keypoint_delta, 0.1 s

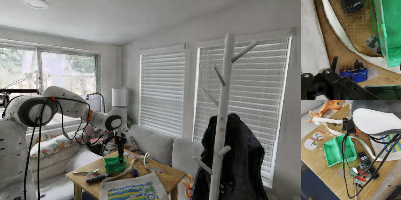R -171 521 987, 4 100 2, -16 -2 99, 87. Camera 618, 0 13 99, 100 -3 0

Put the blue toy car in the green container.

R546503507496498489489502497
